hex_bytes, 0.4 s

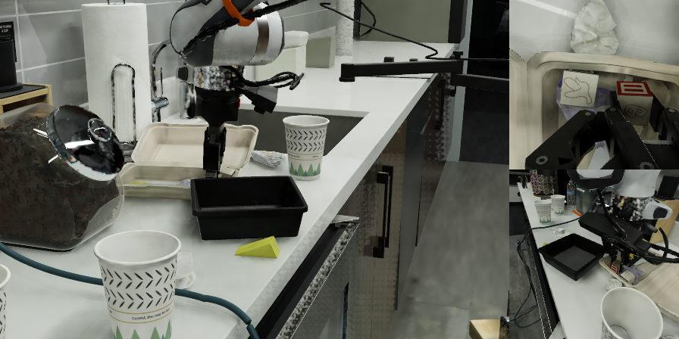R -75 358 1170, -8 100 0, -5 0 -100, 31. Camera 385, 0 28 96, 100 0 0

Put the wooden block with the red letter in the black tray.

80480D7FC800800800FFF
